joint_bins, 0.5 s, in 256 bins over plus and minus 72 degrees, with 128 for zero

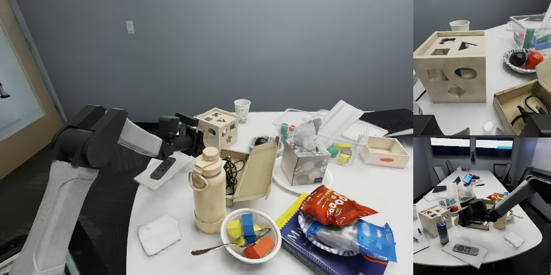R joints 23 136 87 28 19 7, 594 196 84, 94 5 -33, 4 -100 -1, 37. Camera 123 -333 569, 59 62 -52, 70 -71 -4

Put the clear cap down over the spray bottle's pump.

128 128 128 128 128 128 127
